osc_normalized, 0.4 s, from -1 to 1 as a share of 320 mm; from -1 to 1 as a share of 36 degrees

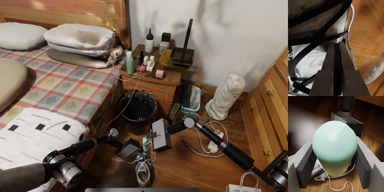R 493 -11 345, 4 68 -73, 100 3 8, 29. L 520 21 81, -4 -69 -72, 25 -71 66, 0. Base. Head 0 47. Camera 143 0 1081, 69 -1 -72, -1 -100 0

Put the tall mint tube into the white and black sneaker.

[-0.379, 0.041, -0.242, 0.071, 0.145, 0.206, 0.45, 0.000, 0.000, 0.000, 0.000, 0.000, 0.000, 1.00, 0.000, 0.000, 0.000, 0.000, 0.000]
